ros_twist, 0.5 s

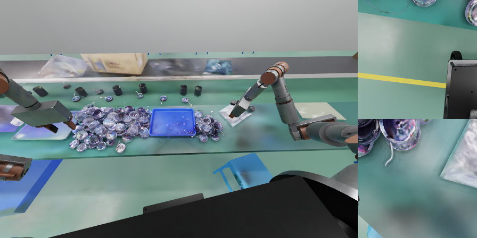R 572 -446 209, 25 2 -97, 64 -75 15, 72. L 580 447 280, 1 -3 -100, 0 -100 3, 72. Base. Head -11 52. Camera 154 -15 755, 61 -13 -78, -20 -98 0

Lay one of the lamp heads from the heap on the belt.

right_twist: {linear: {x: 0.000, y: 0.000, z: 0.000}, angular: {x: 0.00, y: 0.00, z: 0.00}}
right_gripper: {position: 0.072}
left_twist: {linear: {x: 0.000, y: 0.000, z: 0.000}, angular: {x: 0.00, y: 0.00, z: 0.00}}
left_gripper: {position: 0.072}
cmd_vel: {linear: {x: 0.047, y: -0.016}, angular: {z: 0.033}}
head: {pan: 0.00, tilt: 0.00}
